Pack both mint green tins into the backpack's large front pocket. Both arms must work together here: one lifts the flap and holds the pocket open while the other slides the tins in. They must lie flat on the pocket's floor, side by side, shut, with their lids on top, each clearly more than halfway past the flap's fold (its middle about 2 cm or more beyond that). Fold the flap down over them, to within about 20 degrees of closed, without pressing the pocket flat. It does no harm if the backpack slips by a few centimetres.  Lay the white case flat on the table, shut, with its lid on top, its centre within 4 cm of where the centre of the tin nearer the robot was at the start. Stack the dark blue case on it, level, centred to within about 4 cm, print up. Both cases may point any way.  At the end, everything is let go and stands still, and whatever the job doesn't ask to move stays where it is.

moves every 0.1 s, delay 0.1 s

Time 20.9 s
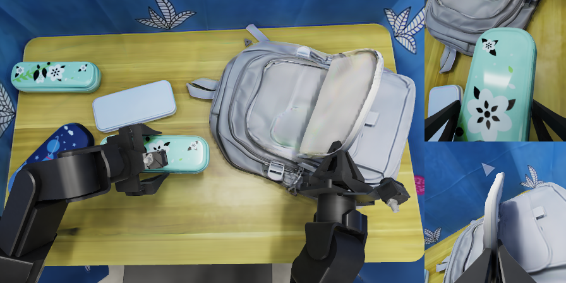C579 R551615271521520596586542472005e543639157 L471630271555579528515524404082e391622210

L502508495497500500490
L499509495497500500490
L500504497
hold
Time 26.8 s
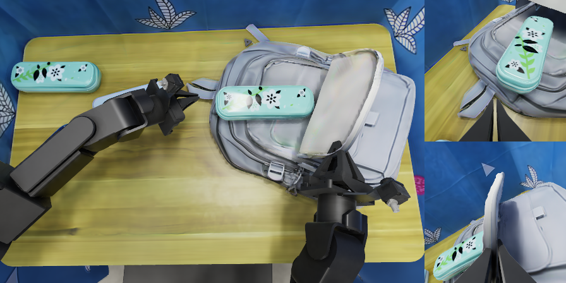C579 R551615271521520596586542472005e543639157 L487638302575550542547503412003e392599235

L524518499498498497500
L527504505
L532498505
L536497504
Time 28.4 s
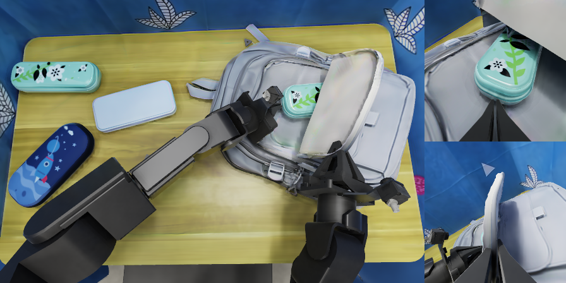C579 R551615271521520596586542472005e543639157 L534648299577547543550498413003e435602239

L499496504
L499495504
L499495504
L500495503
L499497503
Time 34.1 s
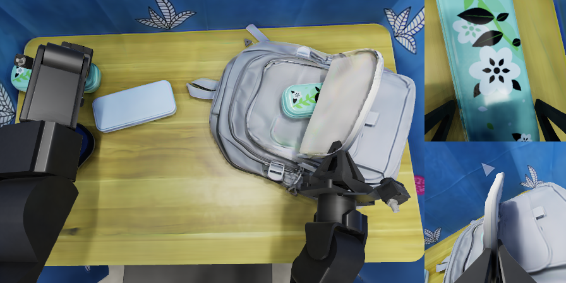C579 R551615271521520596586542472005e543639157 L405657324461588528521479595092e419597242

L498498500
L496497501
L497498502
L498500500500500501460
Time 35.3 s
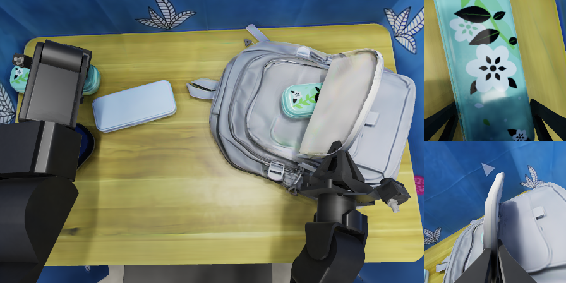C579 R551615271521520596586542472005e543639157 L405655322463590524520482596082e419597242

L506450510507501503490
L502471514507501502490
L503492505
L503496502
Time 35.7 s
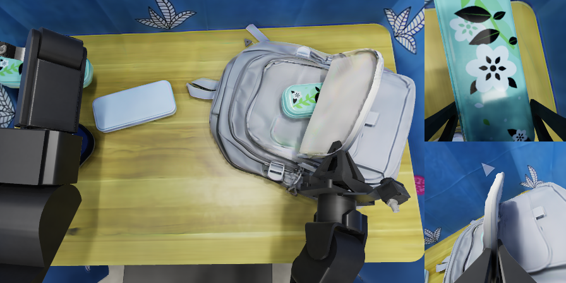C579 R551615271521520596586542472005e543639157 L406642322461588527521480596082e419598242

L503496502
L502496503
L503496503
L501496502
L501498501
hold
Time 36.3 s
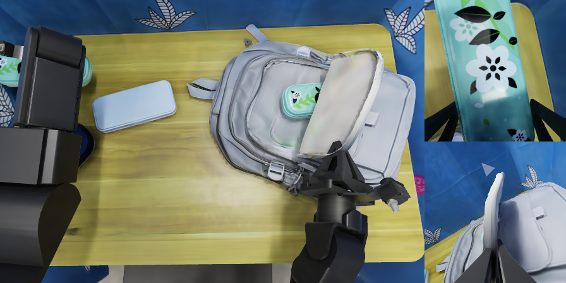C579 R551615271521520596586542472005e543639157 L406641322461588527521480596082e419598242

hold
L505499499501504500490
L509498497501508500490
L513494494501516504490
L515496490500520504490
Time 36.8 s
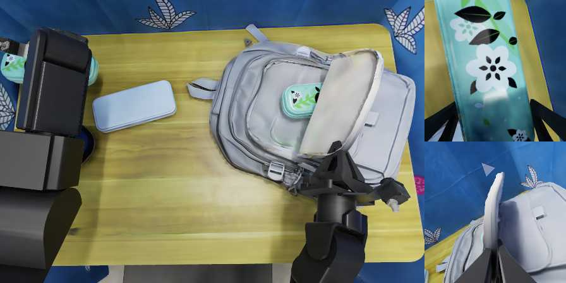C579 R551615271521520596586542472005e543639157 L412640322468590530528478593082e417599241

L519492490502526506490
L529489490503531505490
L534487489504534505490e475515482
L536489486503534503490e479515482
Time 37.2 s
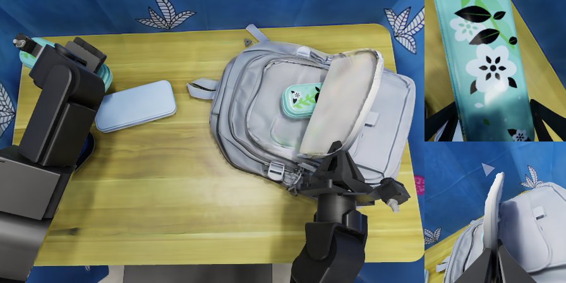C579 R551615271521520596586542472005e543639157 L422638318479589540561480576082e406603237

L540493484501532500490
L537492484501532501490
L537492484501532500490
L537492483501532500490
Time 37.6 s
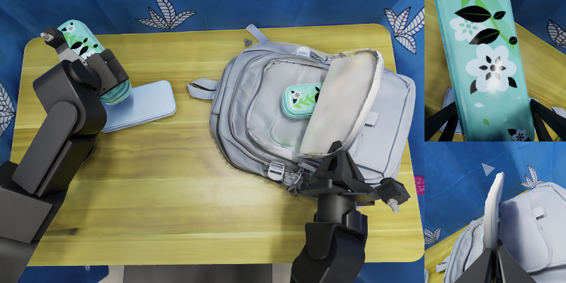C579 R551615271521520596586542472005e543639157 L437634313499588548589480540082e398606232

L537495482500532501490e482493497
L536495482500532501490e482489501
L532492485502531502490
L534486488502531500490
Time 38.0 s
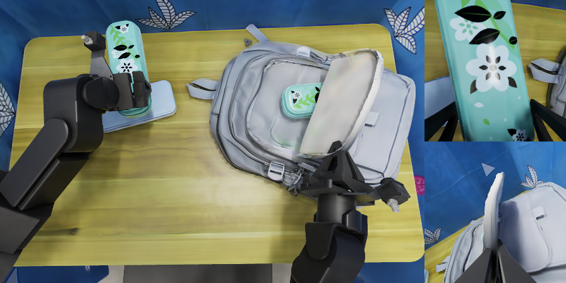C579 R551615271521520596586542472005e543639157 L454632304523589540597479490082e392604232

L537487486501531500490
L536490486501531501490e496479513
L524498485500531501490e490477511
L508505488501530504490
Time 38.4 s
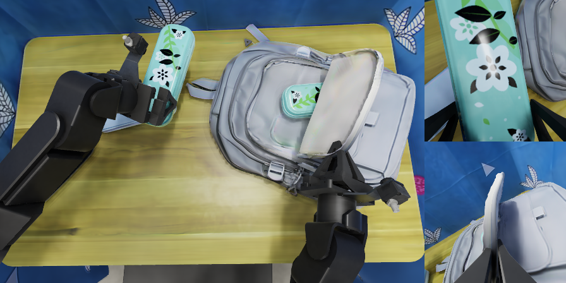C579 R551615271521520596586542472005e543639157 L471627296541587526580479444082e391598235

L499514488499528504490
L499518488497528504490
L503515488497528503490e500477513
L503513490498528503490e505474517
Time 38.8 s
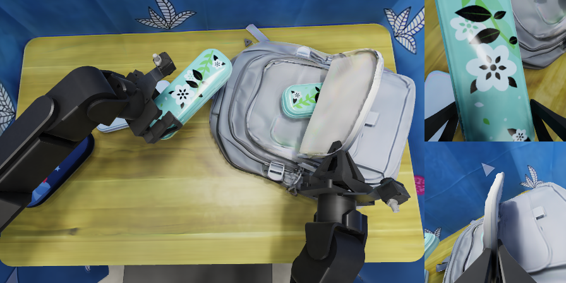C579 R551615271521520596586542472005e543639157 L474629290547588508552480417082e389592238

L500514491499529504490
L502515491497528503490
L508516490497527503490
L515513489498527503490e534479521
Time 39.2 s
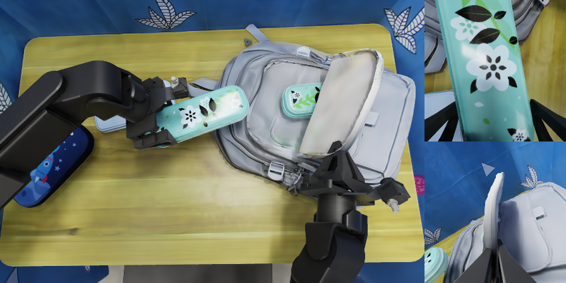C579 R551615271521520596586542472005e543639157 L476633283542589485504481402082e395583245

L524515493498520502490e541482520
L529519499499514504490
L537521500498506502490
L540520502
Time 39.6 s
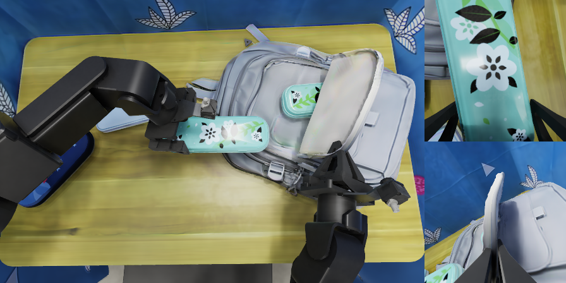C579 R551615271521520596586542472005e543639157 L486637280536590474481480404082e409579250

L536516503
L534515503
L531512502
L529509503500499500490
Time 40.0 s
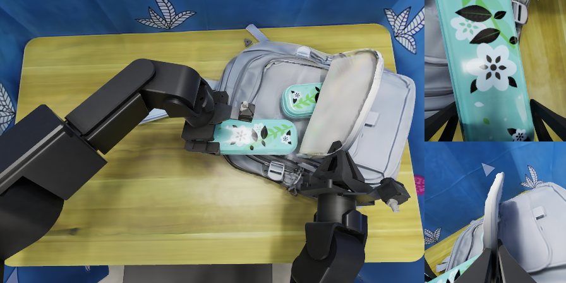C579 R551615271521520596586542472005e543639157 L501642279536589473481479404082e425579251

L521510504500499498490
L515513504499498497490
L505512503
L499508502
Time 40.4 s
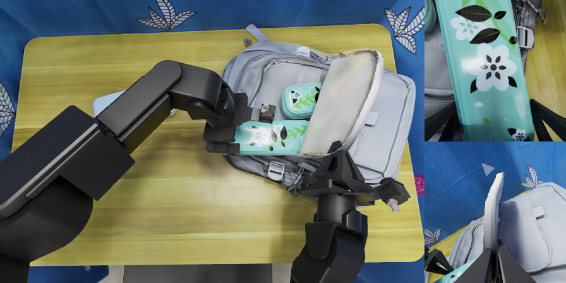C579 R551615271521520596586542472005e543639157 L510644280541587473480480404082e436579250

L497505501500499501519
L498504500500500501519
L498504499500500501517
L498505500
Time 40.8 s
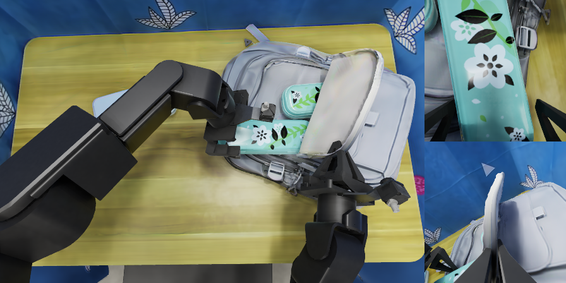C579 R551615271521520596586542472005e543639157 L511645280541587474481480404099e436579250

L498504500
L498503500
L499502499
L499502499
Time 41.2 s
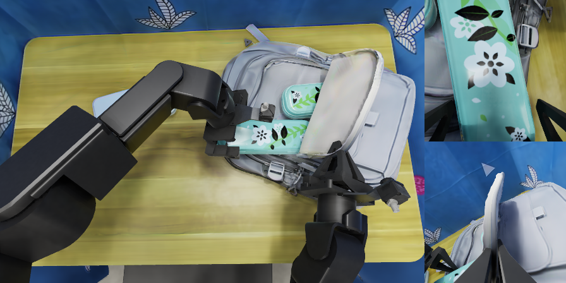C579 R551615271521520596586542472005e543639157 L510645280540588474481480404099e435579250

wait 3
L496481500
L493462499
L481459497504499493469
L470461500508495487469
L450482496512491481460
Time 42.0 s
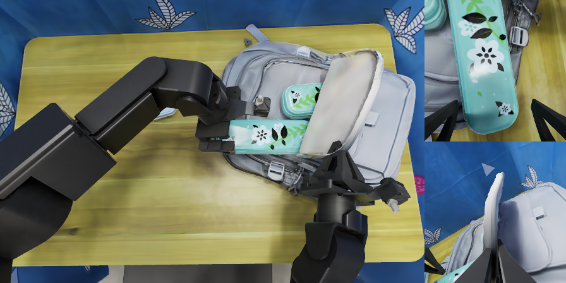C579 R551615271521520596586542472005e543639157 L505635281543587477486482403077e423580250

L440504491514488478460
L463526483508492483460
L493534488505496490472
L529516493502500493488
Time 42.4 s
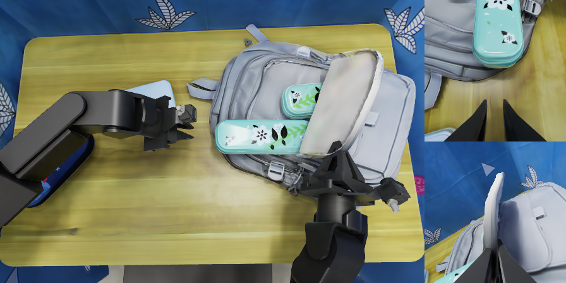C579 R551615271521520596586542472005e543639157 L484644281564577499500499400008e394592240

L533504498500501496500
L532500504
L532501506
L537500505
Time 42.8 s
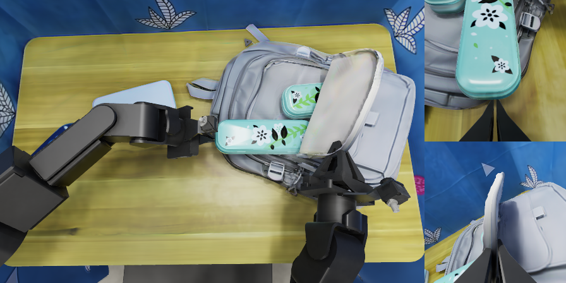C579 R551615271521520596586542472005e543639157 L496645279567574498499498400003e401596240

L540498504
L538501504
L536502504
L536503505
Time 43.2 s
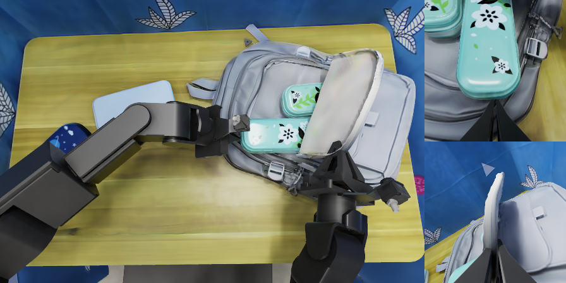C579 R551615271521520596586542472005e543639157 L512646279567574498499499400003e415596243

L537503504
L531501504
L525500504
L511500505
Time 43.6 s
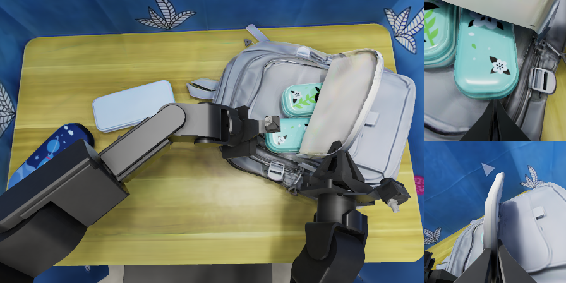C579 R551615271521520596586542472005e543639157 L525647279568573498498498400003e426595244

L503500504
L499500503
L499500503
L499500503
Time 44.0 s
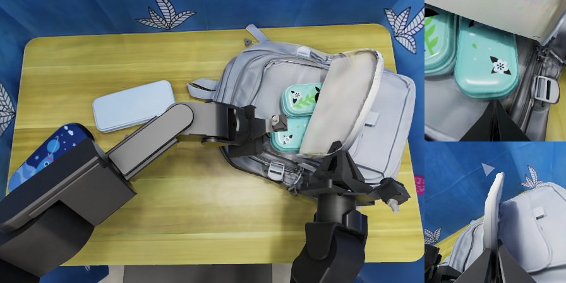C579 R551615271521520596586542472005e543639157 L526647279567574498499498400003e429594244

L500499503
L500499502
hold
hold
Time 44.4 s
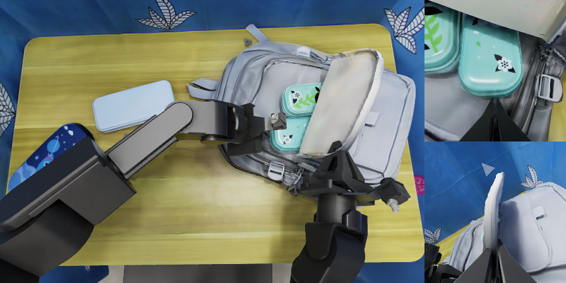C579 R551615271521520596586542472005e543639157 L526647280567574499499499400003e429593245

hold
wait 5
L485494499500500500540
L470488498500500500540
L475488498500500498540
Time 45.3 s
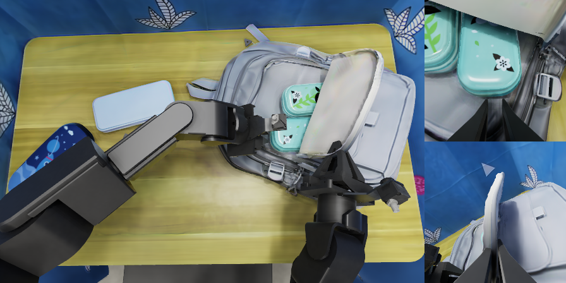C579 R551615271521520596586542472005e543639157 L524646280566575498498499400026e428593245

L487493501501499498540
L503495496500500498540
L508494492499501497537
L506496493499501498521
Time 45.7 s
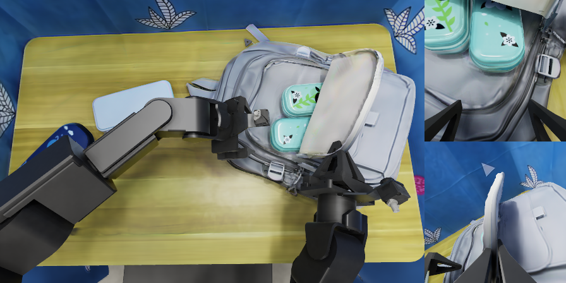C579 R551615271521520596586542472005e543639157 L517645282566576501500501400085e421593245

L504496494499501498508
L503497495
L502498498
hold
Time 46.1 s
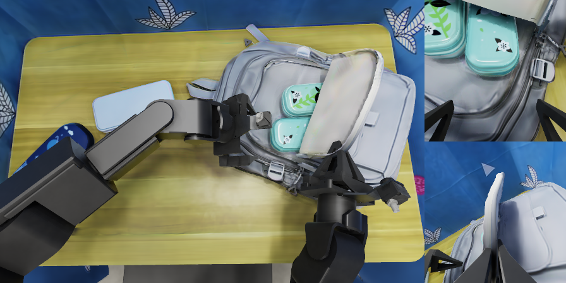C579 R551615271521520596586542472005e543639157 L518644281567575500499500400099e421594244

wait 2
L497499501e497502498
L488498506501499498500e489507495
L474496513503497496500e479514490
L456496520506496497500e468519484
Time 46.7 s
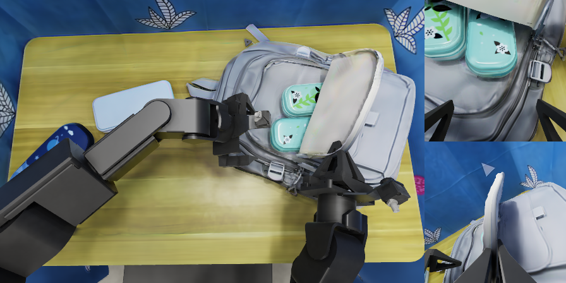C579 R551615271521520596586542472005e543639157 L517642281569572500499501400099e417597242

L436497528507493497500e458522478
L424496530507491498500e456523474
L415497529508489500500e456523469
L408499526509488502500e457521466
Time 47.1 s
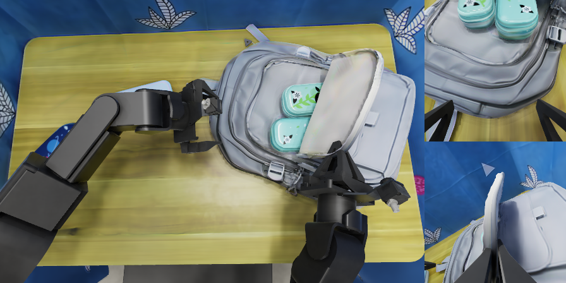C579 R551615271521520596586542472005e543639157 L494642291571570512507510401099e405605235

L403502520509488504500e459518465
L404502515507488506500e463514467
L415501509506490507500e470510471
L433499506505492506500e478506478
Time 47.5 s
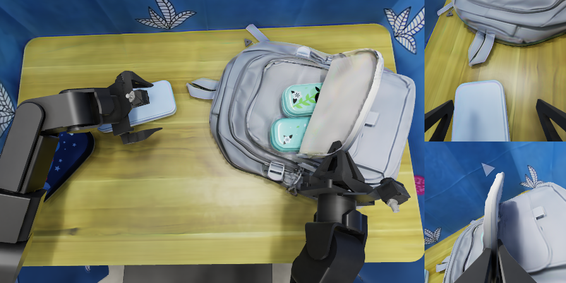C579 R551615271521520596586542472005e543639157 L458644299563572529520521404099e390612223

L458498502503495504500e486503486
L481499501502497503500e494501494
L494499501
L498500501
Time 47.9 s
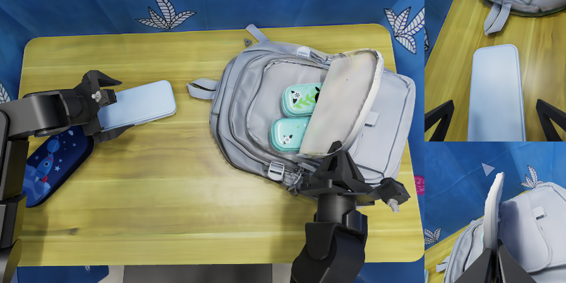C579 R551615271521520596586542472005e543639157 L444643300559573535525525406099e385614218

L497501501
L497501501
hold
hold
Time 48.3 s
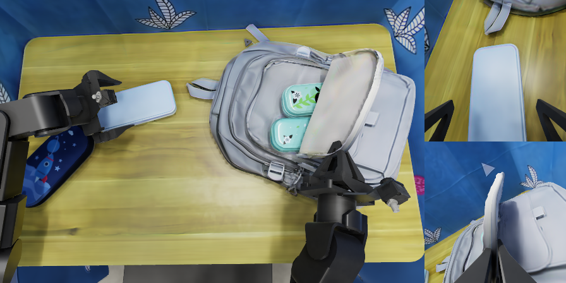C579 R551615271521520596586542472005e543639157 L444643301558574535525525407099e385614218

hold
hold
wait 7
R493502504497500493496 L499513502
R487504507495499485496 L499525504500501500500
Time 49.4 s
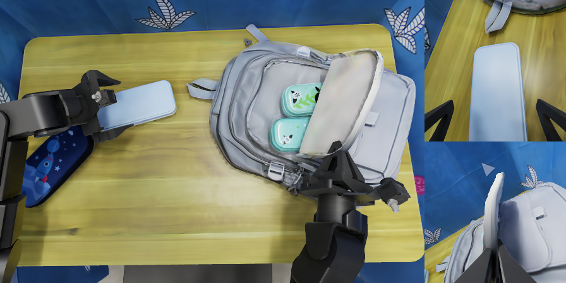C579 R551615271522521595587540471005e543639157 L444644301557574537525527407099e385614218

R479503509494498482514 L500531501497501499500
R476500511494497480500 L497533499496500500500
R470496510496495477514 L496519504
R466498508496494472500 L495509508
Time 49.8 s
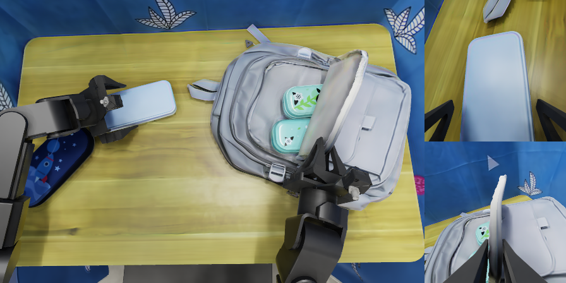C579 R545616273528523593594511469017e545638161 L444653302558573536524527407099e385613218

R467504508495492471500 L494503512
R469509511495491472500 L495502511497499500500
R477512511494490472500 L496506507494499500500
R477514511493489472500 L498507505493499499500
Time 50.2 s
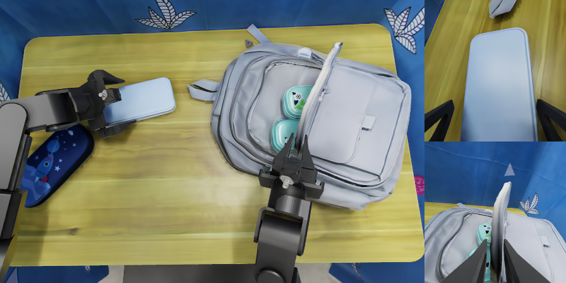C579 R533617276528519594593470479019e549637165 L442653306558574535524526407099e385610222

R481514509493488472500 L500507505492499497500
R481516509491487474500 L503507504491500496500
R486516508490488473500 L506507503489500496500
R487516508489489473500 L506507502489500496500
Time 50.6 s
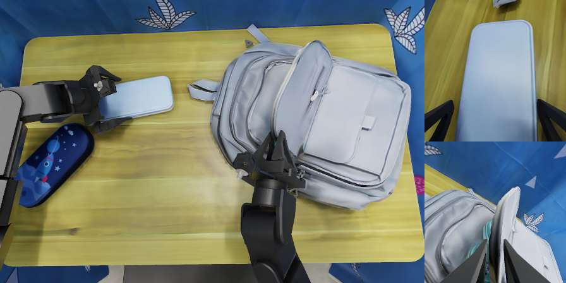C579 R526624278519523595576435500019e558633170 L439654308558576529525517405099e386606227

R489517507489489473500 L506509501488500495500
R490518507488489473500 L505511499487499495500
R494519506489492474500 L504510498485499496500
R495518506490495474500 L506509497484499495500
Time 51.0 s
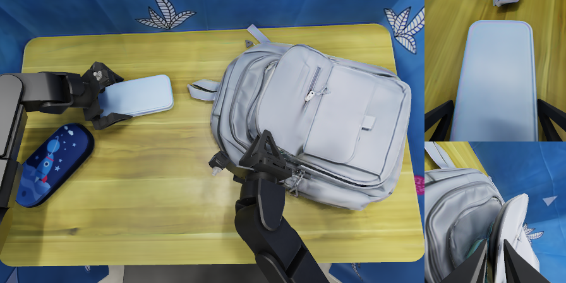C579 R521633280516536592541413527019e566627180 L440656308562576516525500403099e390598234

R496518505491497477500 L505506498489499497500
R497515505493498481500 L503507497494499499500
R498501491497500489500 L503507495
R495489477500500496500 L502507495
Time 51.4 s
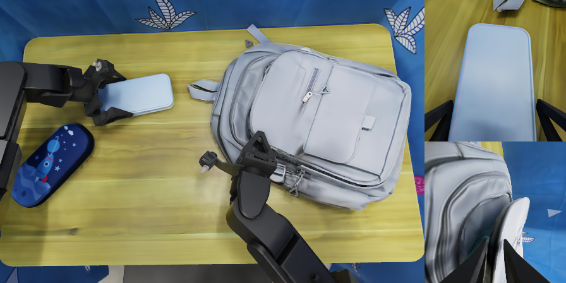C579 R520639280524542587519409538019e568625185 L441656309565575511526492404099e393593240

R497477471 L503505496498500500460
R501475468 L503505496498500500460
R510471473 L503504497498500500460e501496503
R515467478 L503504497498500500460e501496503
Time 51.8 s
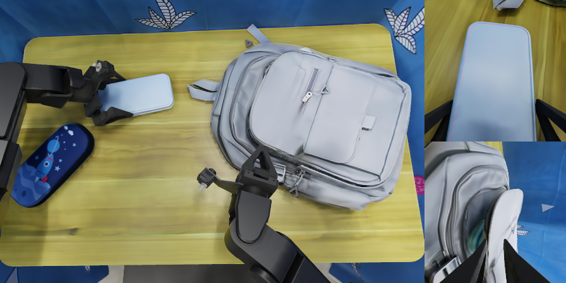C579 R521631269525542587516409539019e571624182 L442656309566575511526491404096e393592240

R511477488 L498501497499501502460
R504489495e499503491 L497495498
R499499497e493507492 L499469498
R498500498 L502446499
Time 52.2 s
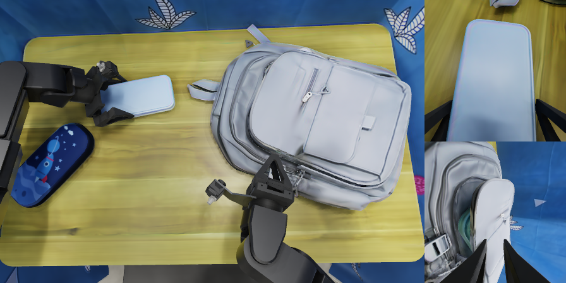C579 R526626266526541587515409538019e575622179 L441654306560580505525487404096e393594239

R493498499 L502454507506499495490
R494498499 L502470512507499496490
R496498499 L501485507504500498490
R498499499 L501487507503500498490
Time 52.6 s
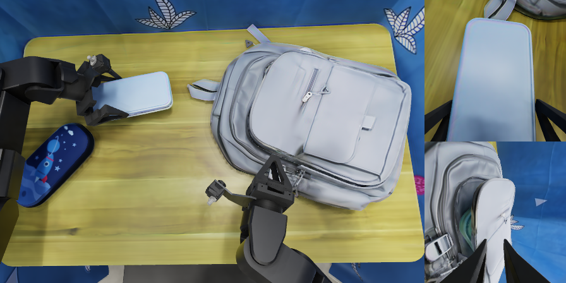C579 R524625266525541588516409538019e574623178 L442646306563578506525488404096e392599235

L501487507503500498490
L500487507503500498490
L499489505
L498493503
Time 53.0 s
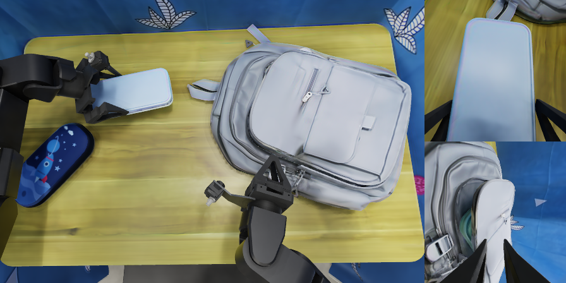C579 R524625266525541588516409538019e574623178 L442644307564576508525489404096e392598235

L500496502
L501498501
hold
hold
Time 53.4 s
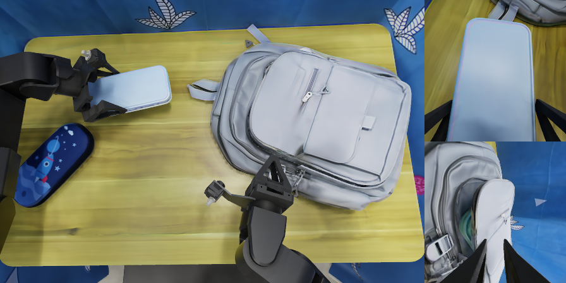C579 R524625266525541588516409538019e574623178 L441643308565576509525490404096e391599234

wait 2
L501500492500496500490
L503500484500491500490
L509506464501485498490
L510510450500480499490
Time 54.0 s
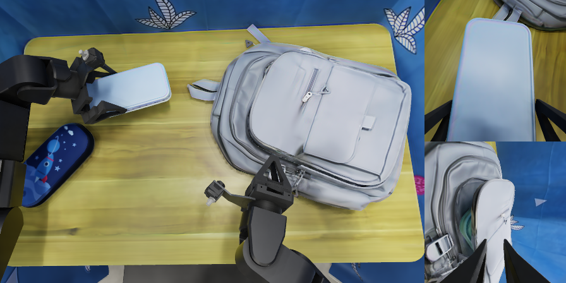C579 R524625266525541588516409538019e574623178 L441642305562577515535489407096e391607227

L515502437504475499490
L519493431505470498490e515558402
L523492422505466499490e529552395
L521494413504464499490
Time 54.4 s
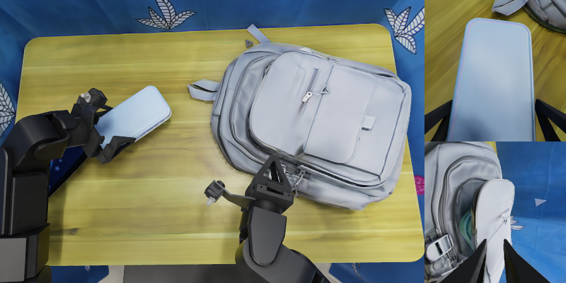C579 R524625266525541588516409538019e574623178 L442647286551578535566490426095e394628197

L521494411504464497490
L523492417504466495490e564519394
L516499451503481495490e534504435
L509511479502496498490
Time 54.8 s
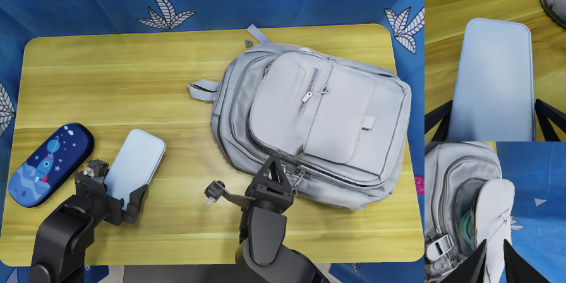C579 R524625266525541588516409538019e574623178 L447648255529577556593491465095e411640159

L501518495500498500490
L500526491497497501490
L501533490495498500490
L502533491495500500490e492498492
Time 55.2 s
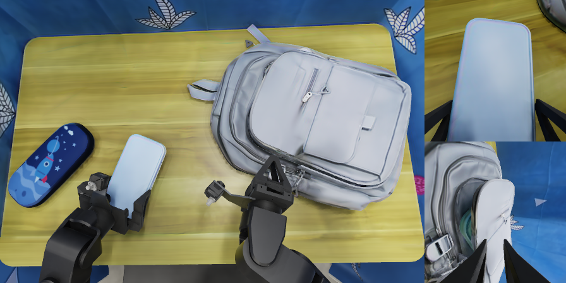C579 R524625266525541588516409538019e574623178 L447651254527574562594492468095e412640153

L502525493495500500490e491498496
L501518492496501501490
L500513494496500500514
L501512493496500500505
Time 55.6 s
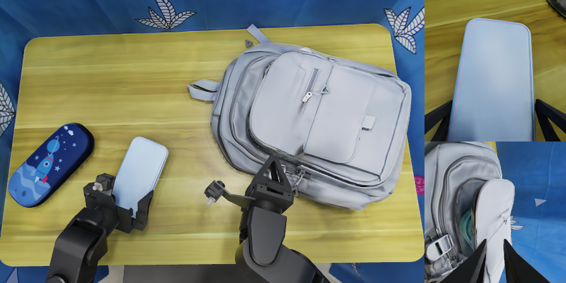C579 R524625266525541588516409538019e574623178 L447654254527574561595492468095e410639152

L501512494497500500505
L501511494497500499500
L501511494496500500500
L500507496
